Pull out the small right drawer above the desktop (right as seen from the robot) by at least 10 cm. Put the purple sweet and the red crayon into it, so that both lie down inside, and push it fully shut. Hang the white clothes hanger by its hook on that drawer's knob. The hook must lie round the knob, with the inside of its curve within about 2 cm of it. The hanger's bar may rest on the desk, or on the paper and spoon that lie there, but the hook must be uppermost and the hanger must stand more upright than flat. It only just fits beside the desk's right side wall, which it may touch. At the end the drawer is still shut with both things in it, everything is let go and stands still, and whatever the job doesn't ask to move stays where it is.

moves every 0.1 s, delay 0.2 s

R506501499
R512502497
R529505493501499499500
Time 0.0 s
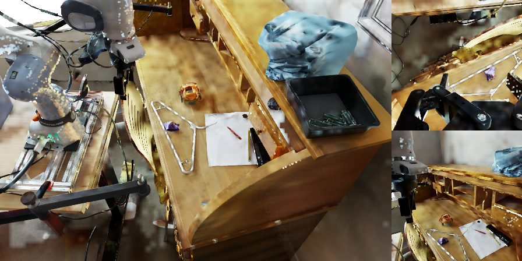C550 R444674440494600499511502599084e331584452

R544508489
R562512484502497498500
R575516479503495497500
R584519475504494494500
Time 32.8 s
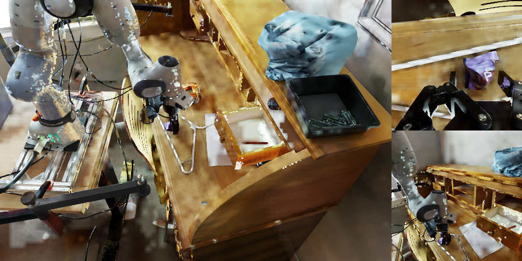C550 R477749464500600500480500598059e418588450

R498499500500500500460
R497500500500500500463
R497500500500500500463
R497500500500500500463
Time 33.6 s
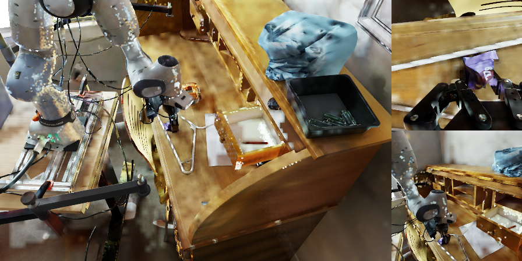C550 R476748464500600500480500598037e417588450

R501494500
R501489500
R501476500
R499464500
R497457500
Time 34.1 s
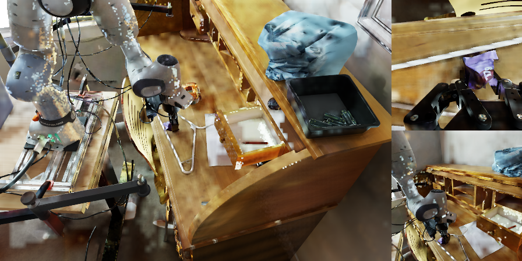C550 R477747464501600500480501598037e416587450

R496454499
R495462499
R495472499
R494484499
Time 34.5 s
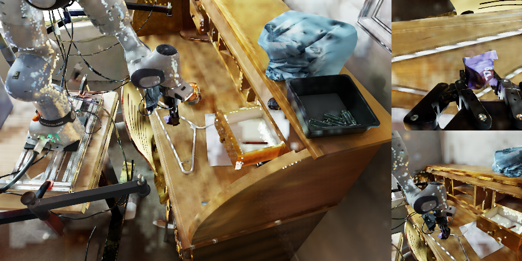C550 R478736464502600499480502598037e407582450

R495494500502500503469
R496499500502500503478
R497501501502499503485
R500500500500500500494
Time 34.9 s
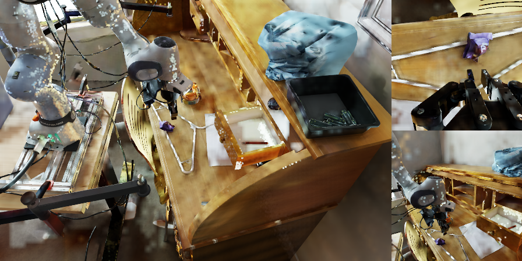C550 R477731464502600498480502598010e401579450

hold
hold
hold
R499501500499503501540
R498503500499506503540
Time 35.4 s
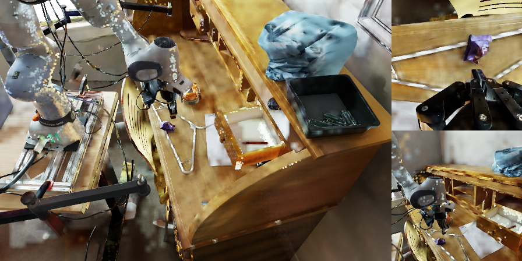C550 R477731464502600498480502598000e401579450

R495506500498512506540
R492509500497516509540
R493513501496520512540
R494517503496521513538
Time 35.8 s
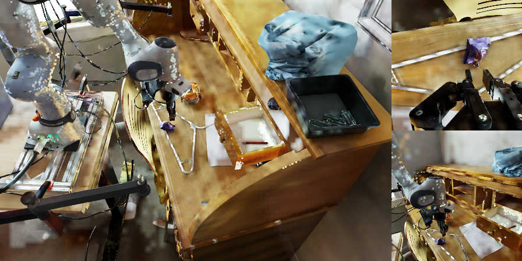C550 R475731463499600497487502599024e401579450

R498524504496518511529
R500531504497513509521
R502535503498508506512
R503536501499504504500
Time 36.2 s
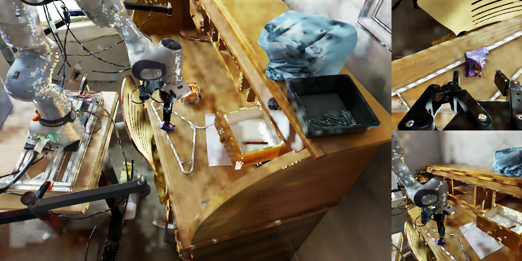C550 R471734463489599495506505600059e404580451

R505532499499502502500
R507529499
R508523499
R509519500
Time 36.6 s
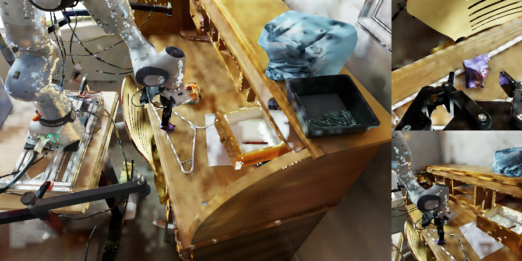C550 R469741464484599495511506599067e410584451

R509514500
R509511500
R509510500
R509509500
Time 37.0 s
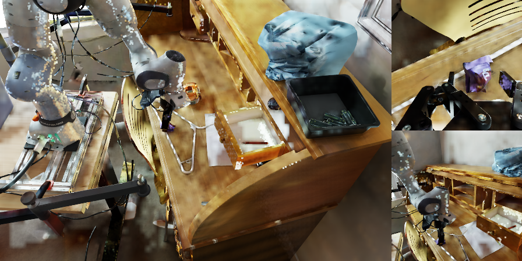C550 R469745464484599496511506599067e414585451

R509509500
R507508500
R505507500
R503504500
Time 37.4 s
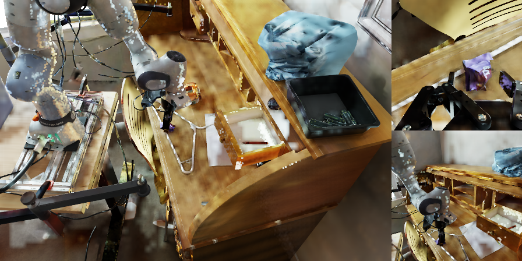C550 R470746464484599495511507599067e415586451

hold
hold
R499498500
R499498499
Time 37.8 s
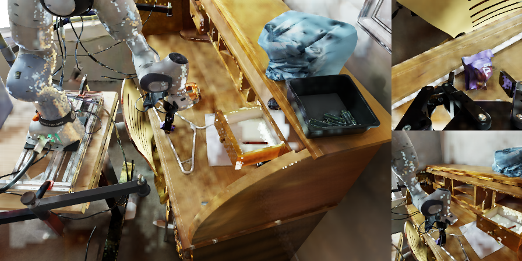C550 R471748464484599495511507599067e417588451

R498498499
R498498499
R498498500
R498498500
R498498500
R498498500
R498498500500500500460
R498498500500500500460
R498498500500500500460
R498498499500500500460
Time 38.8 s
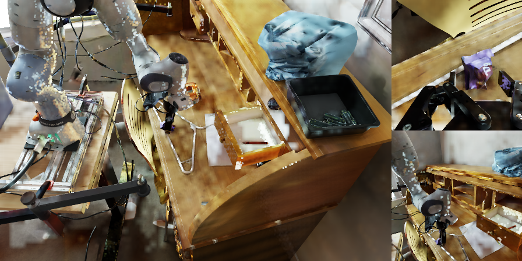C550 R471748464484599495511507599060e417588451

R498498500500500500460
R498499500500500500463
R499500500500500501466
R500500500500500500466
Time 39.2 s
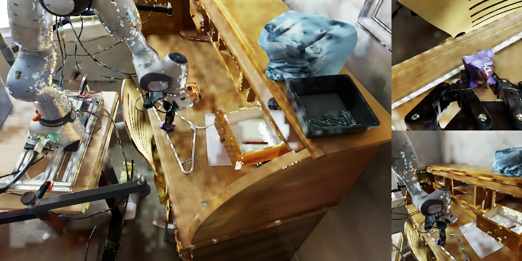C550 R471747464484599495511507599034e416587451

R500500500500500500466
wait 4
R501495500
R502490501
R503476501
R503463502
R503456503
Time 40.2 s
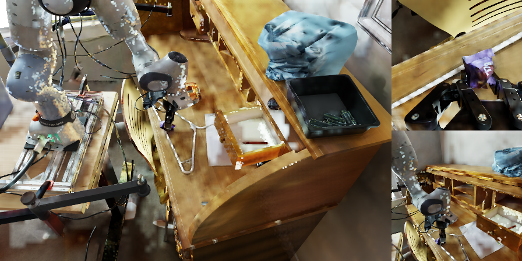C550 R471746464485599495511507599034e415586451

R503453504
R501462504
R499472504502500502490
R498485503503500502490
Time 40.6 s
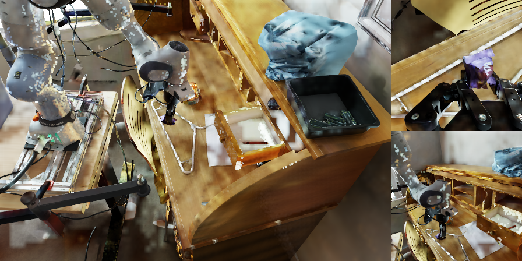C550 R473735463486599493511509599034e408582451

R497494503503500502490
R497499504503500502490
R496501503503499503490
R497501504503499502490
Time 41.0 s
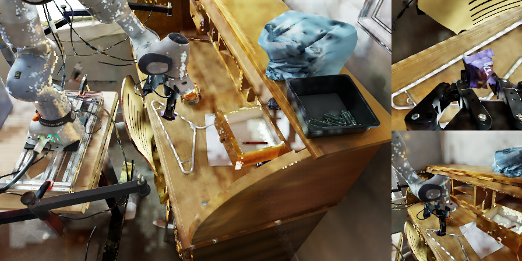C550 R474729463486599492512509599034e403580451

R498500504503500502490
R499500503502500502490
hold
hold
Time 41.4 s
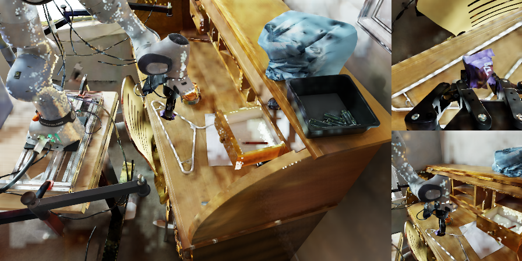C550 R473730464485599494511508599034e403580451

R502500501
R503500501
R503500501
R503500500
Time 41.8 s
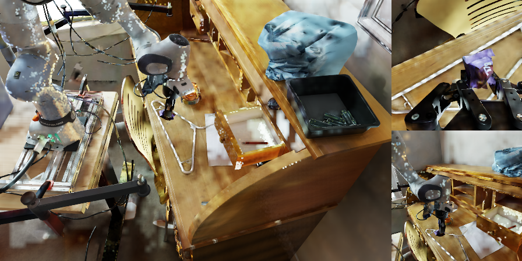C550 R472730464484599494511507599034e403580451

R502501500
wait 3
R504497498501500499490
R508492497501500498490
R520477491501499494490
R529463486501499491490
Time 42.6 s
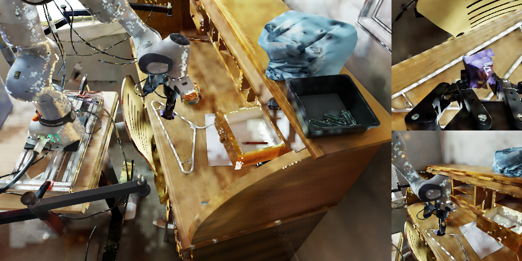C550 R473729464484599495511507599033e402580451

R540445480502498487490
R547433475502498484490
R550426471502498482490
R551425469502498482490
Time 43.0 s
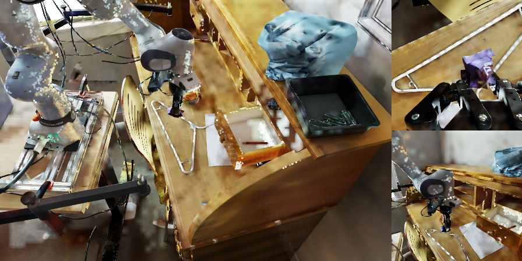C550 R483720461493600496511504599033e399578450

R551429467502497481490
R552432466502497481490
R555438463503497479490
R559442460503497477490
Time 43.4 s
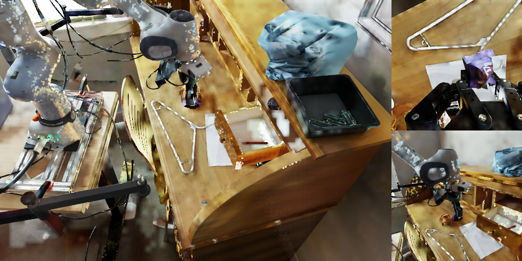C550 R500699452511599499509500600033e390576449

R562452454503497475490
R563460449503497474490
R563476446503497474490
R565490444502497475490
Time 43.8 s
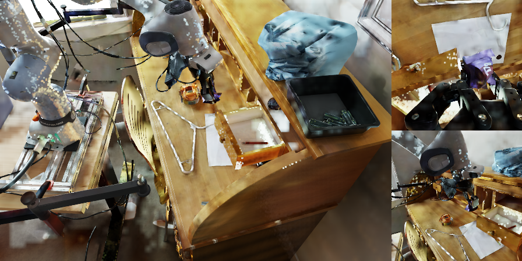C550 R518681441534594504506494600033e388575447

R562512450500498481490
R559528455498499486490
R551542468497499494490
R544550479496500499490
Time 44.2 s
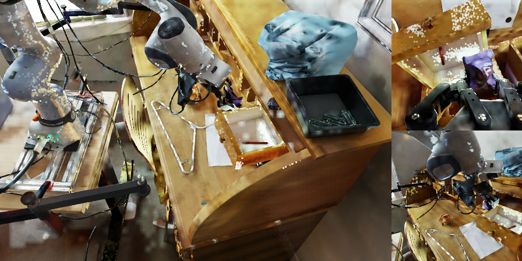C550 R534676426555583510501488599033e396577445

R537548489496500500490
R532543495496501500490
R528536498497501499490
R525532499497501498490
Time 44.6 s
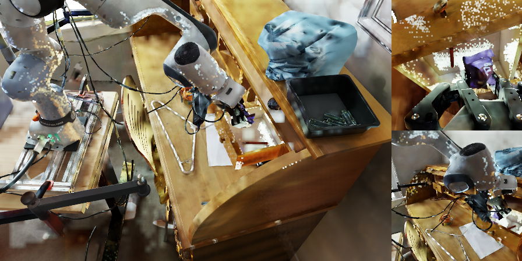C550 R544689421555583509500489599033e410584442

R521525498498501498490
R517521497498501498490
R512513495498501498490
R508507493497501498490
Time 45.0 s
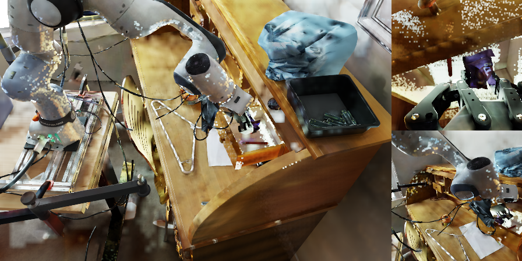C550 R550698423554583509500489599033e419589441

R505503493497501498514
R503501493497501498514
R503501494497501498514
R502502494497501498509
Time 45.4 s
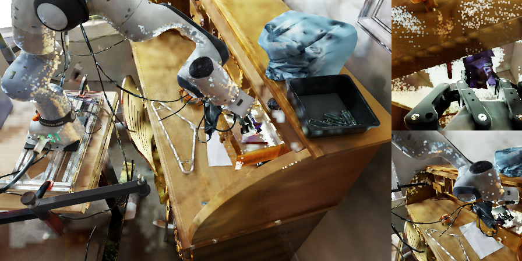C550 R552700423555583509500489599036e421591441

R501503495
R500504497
R499503499
hold
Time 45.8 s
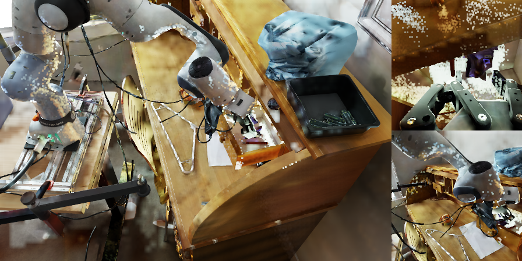C550 R553700422556583507500491600047e422591441

hold
hold
hold
hold
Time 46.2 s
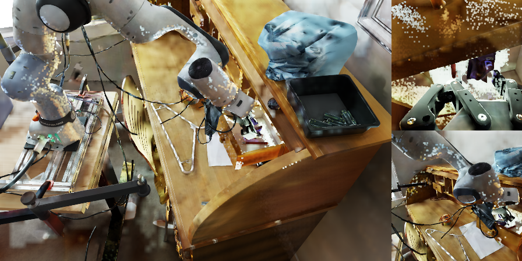C550 R553701421556582507501492600047e422592441

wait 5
R496493499
R493487498
R485471495
R476457493
R460450489499496501500
R447449486498493502500
R430463481496487503500
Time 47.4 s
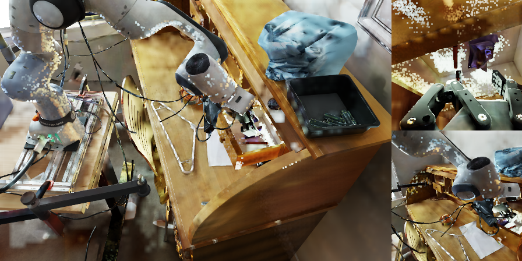C550 R552694420558581506501492600047e418589441

R418478478493482503500
R418502479494482503505
R425520484495482503505
R443537492497486503506
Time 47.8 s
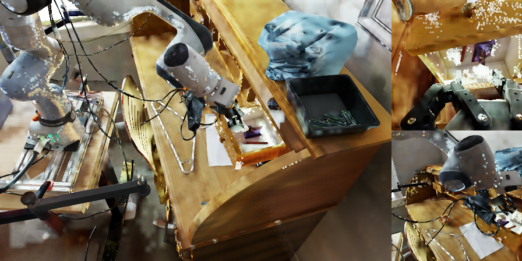C550 R536683413557581509489497599048e403581441

R460548497498489503500
R484544502500493502500
R503538505500496502500
R521524506
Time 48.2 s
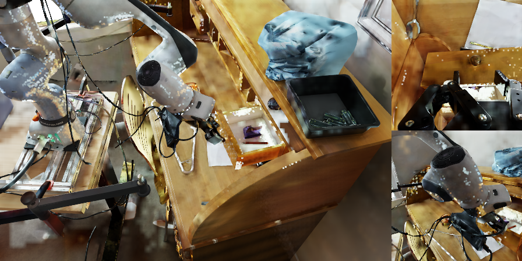C550 R519693409554583513476500597054e397578441

R533514507
R543506507500500498500
R548504508500500496500
R555505509501501494500
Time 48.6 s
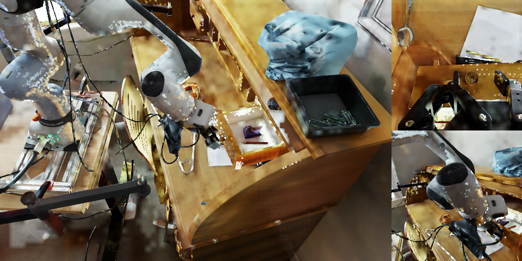C550 R521700412552584516472500596054e402580439

R561506510502502492500
R564507511503501491500
R565508512503501491500
R559507509502501493500
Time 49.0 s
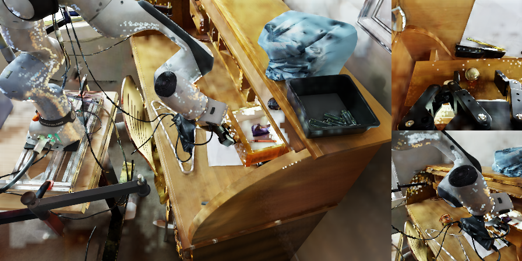C550 R532700415557581517472500596054e409584438

R553507507501501494500
R545505504501501496500
R540504503
R533503501
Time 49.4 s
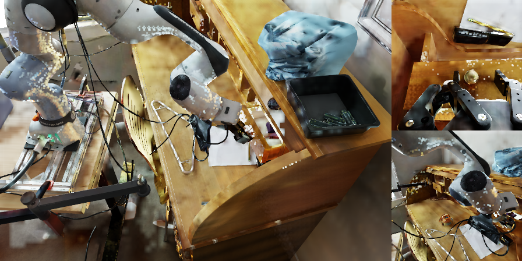C550 R546701419562576518472500596054e418589437

R528503501
R525503501
R523503500
R520502500
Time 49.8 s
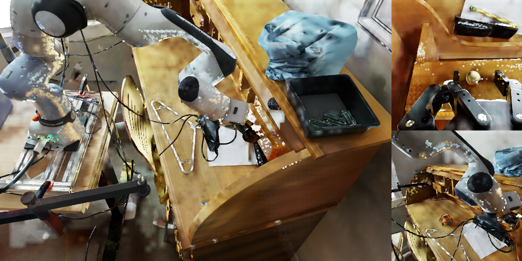C550 R552702420563575519472499596054e421592436

R518502499
R515502498
R513503498
R511503497
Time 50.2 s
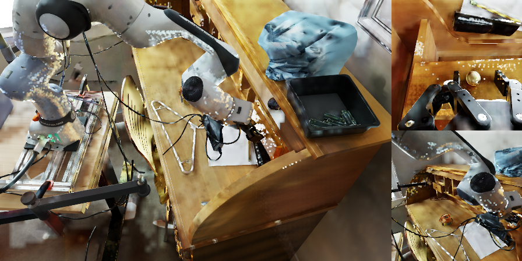C550 R555702421564574520472499596054e423593436

R510503497
R510503497
R510503497
R509503497
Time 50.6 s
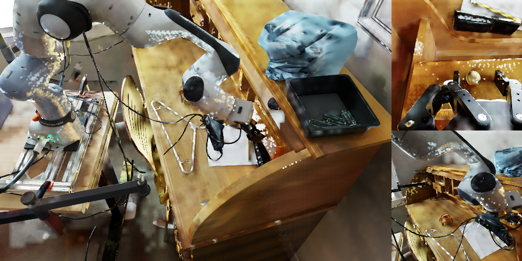C550 R555702421564574520472499596054e423594436

R507503498
R505502499
R505500500
R505499501
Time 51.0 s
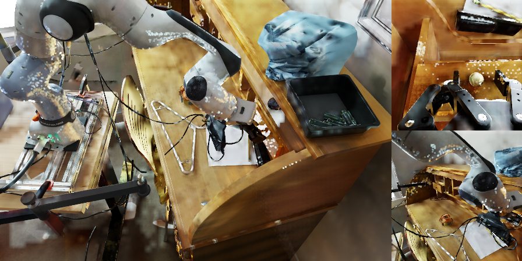C550 R556702420563575518473500596054e425595437

R505498502
R504498502
R504498502
R504498502
R504498502
R504498502
R504498502
R498496500
R491494498
R474492495502502502500
R457490492503503504500
R437499496508510512500
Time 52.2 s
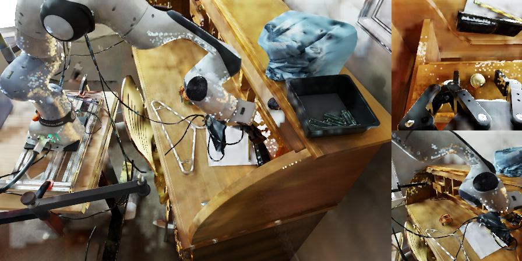C550 R557703420563576518473500596054e424595437

R420509502513515520500
R409520517516520527500
R422517520513516522500
R418523529514519525500
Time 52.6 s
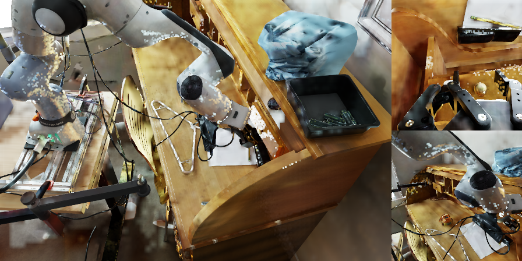C550 R547705417557581516485491599054e421592438

R415526540514522527500
R408531549514526531500
R409531560510527530500
R412529568507526528500
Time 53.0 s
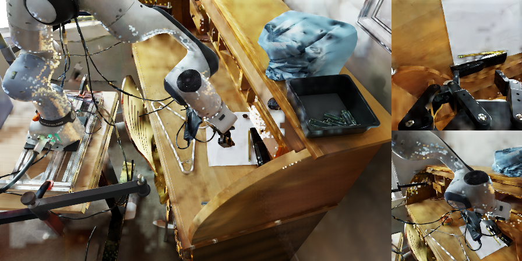C550 R531713424539591516511478597054e417588442

R418525574503524526500
R422523576501523524500
R429519572498521522500
R434516568497519520500
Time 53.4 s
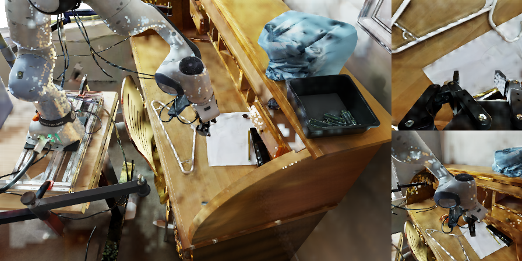C550 R513724445518597513541480589054e414586450

R443512556496515517500
R451509545496512515500
R460507527497509512500
R467505514498506510500
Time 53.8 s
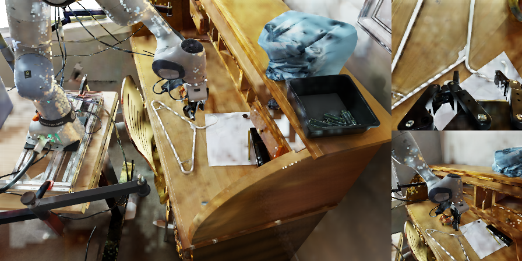C550 R501730468504600507559492580054e413586458

R474503502499504507500
R478501495499502506500
R480499492500501505500
R481499493500500505500
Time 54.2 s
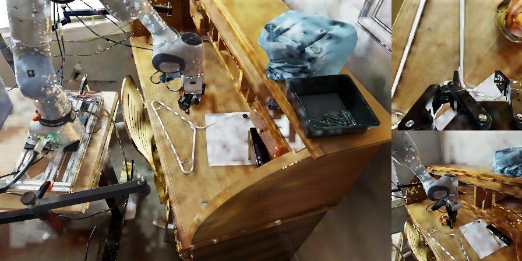C550 R496732476500600504565497576054e412586462

R480499494501500505500
R480499495501500505500
R483498496501499504500
R486497497
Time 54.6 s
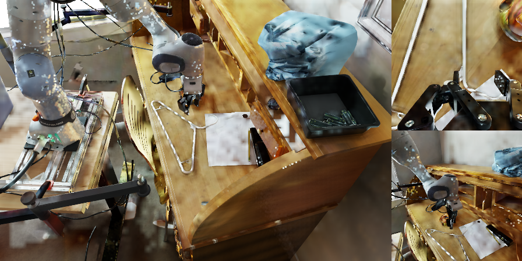C550 R495732475498600504565499576054e413586462

R490496498
R493495498
R496495499
R499496500
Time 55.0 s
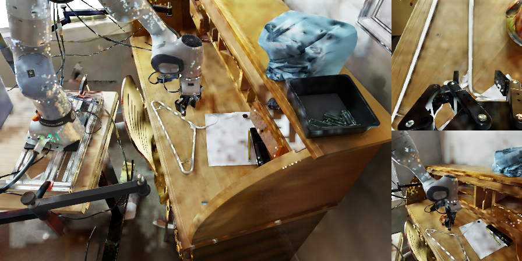C550 R492732474495600504565501576054e412585461

hold
R501501502
R501502502
R501503502
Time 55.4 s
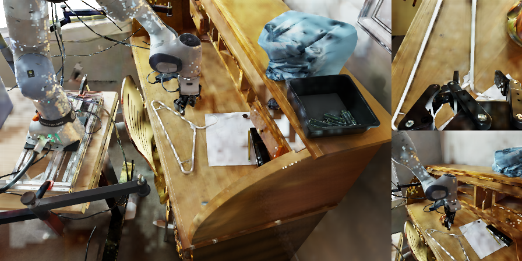C550 R491731473495600504565500576054e410584460

R501502501
R502502501
R502502500
R502502500
